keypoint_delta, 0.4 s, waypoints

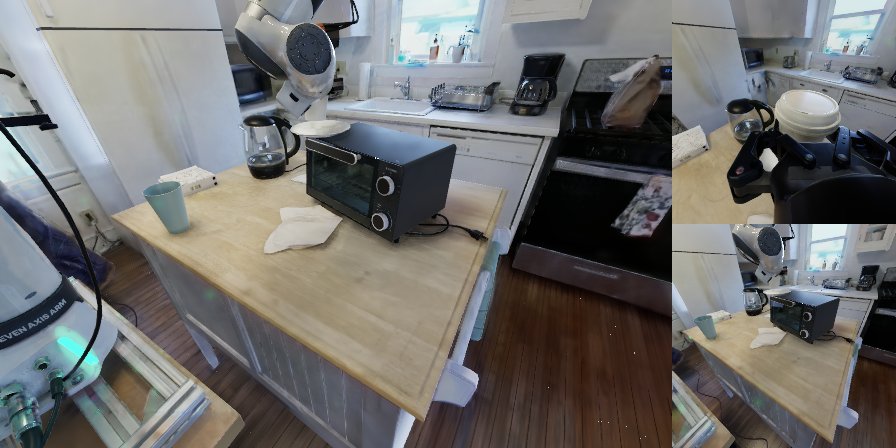R -62 104 827, -6 29 96, 100 0 7, 78. Camera 420, -2 54 84, 100 5 0

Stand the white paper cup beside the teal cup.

R498500499504500500495500499
